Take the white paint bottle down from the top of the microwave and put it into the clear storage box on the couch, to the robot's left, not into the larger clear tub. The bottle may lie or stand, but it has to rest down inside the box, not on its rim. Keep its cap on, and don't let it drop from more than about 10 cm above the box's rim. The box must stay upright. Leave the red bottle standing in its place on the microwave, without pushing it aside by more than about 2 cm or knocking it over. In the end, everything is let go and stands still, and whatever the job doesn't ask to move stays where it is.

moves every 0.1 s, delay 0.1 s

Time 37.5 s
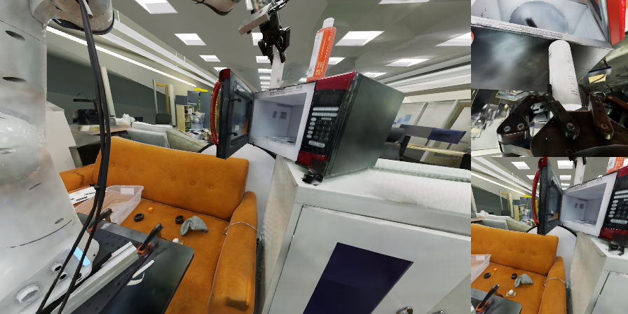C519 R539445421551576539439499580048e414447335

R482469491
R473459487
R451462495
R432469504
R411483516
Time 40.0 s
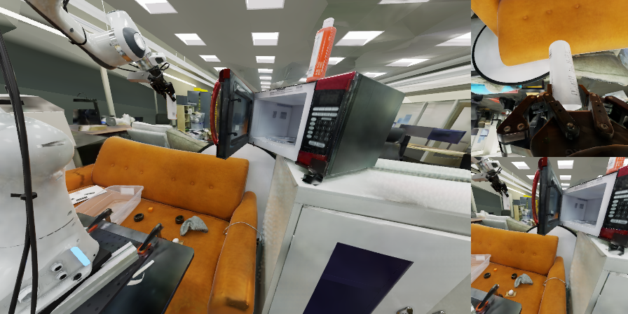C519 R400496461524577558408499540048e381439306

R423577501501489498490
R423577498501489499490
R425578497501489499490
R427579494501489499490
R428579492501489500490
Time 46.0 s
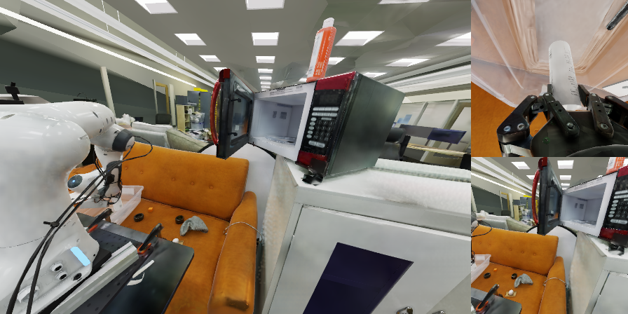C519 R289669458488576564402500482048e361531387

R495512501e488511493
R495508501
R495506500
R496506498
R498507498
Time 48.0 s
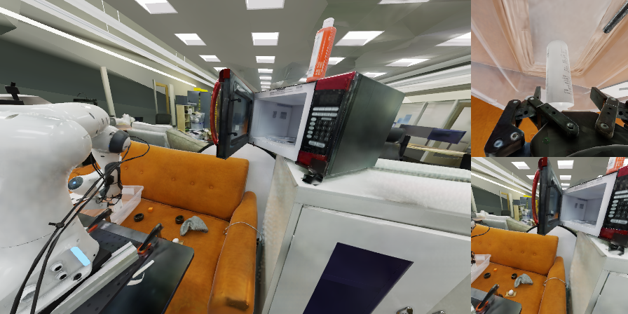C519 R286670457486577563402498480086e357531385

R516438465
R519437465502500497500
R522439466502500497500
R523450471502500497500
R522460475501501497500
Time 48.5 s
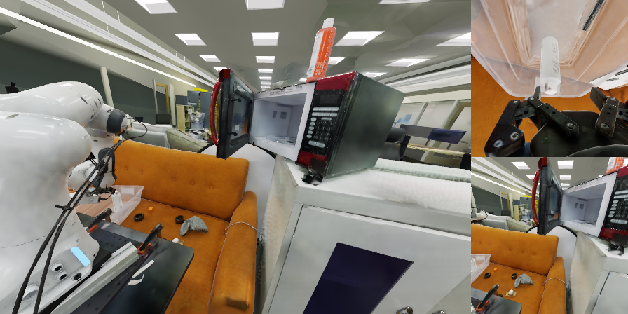C519 R286653448484577562402497479086e357512385

R520472481501501497500
R517480485501501497500
R514487489501501497500
R512491492
R510492494
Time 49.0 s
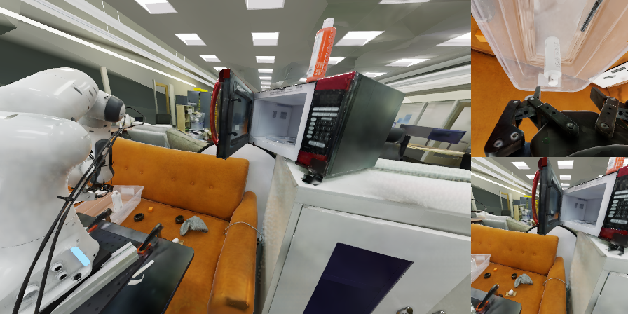C519 R288646443485577562402498479086e358501384

R509493495
R508493496
R506493496
R504494497
R502496498
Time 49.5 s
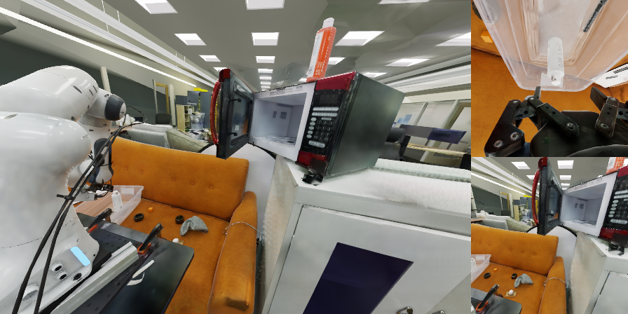C519 R291644442487577562402499480086e358500384

hold
hold
R498502501
R498502501
R498502501
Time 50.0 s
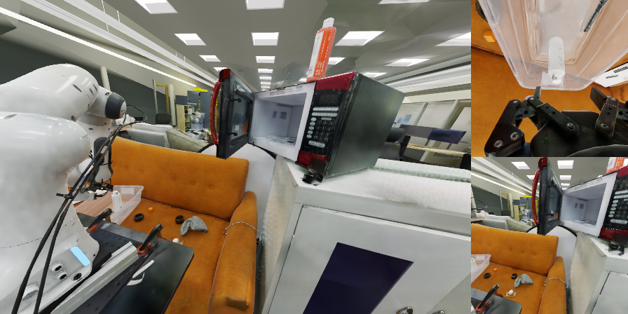C519 R291643442487577563402500480086e359498384

R499502501
R499502501
R499502501
R499502501
R499502501
R499502501
R499502501
R499502501
R499503501
R499503500
R499503500
R499502500
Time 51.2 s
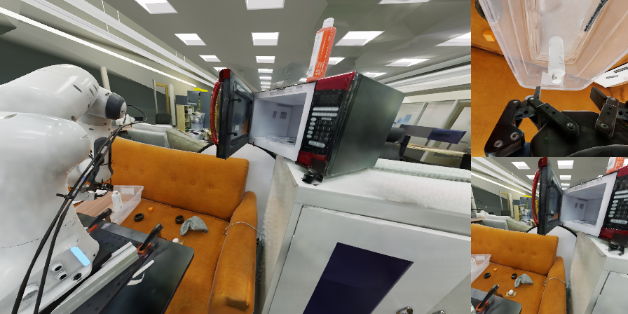C519 R291643442487577563402500480086e359498384

hold
hold
hold
hold
hold
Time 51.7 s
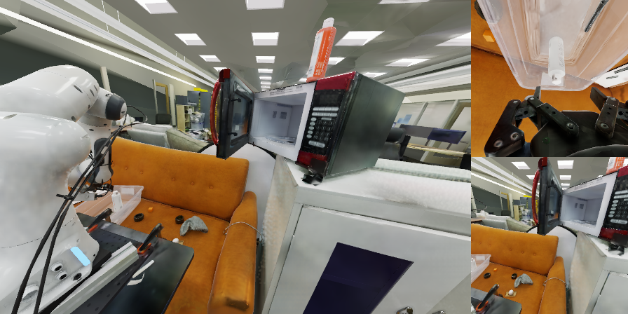C519 R291644442487577563402500480086e359499384

done
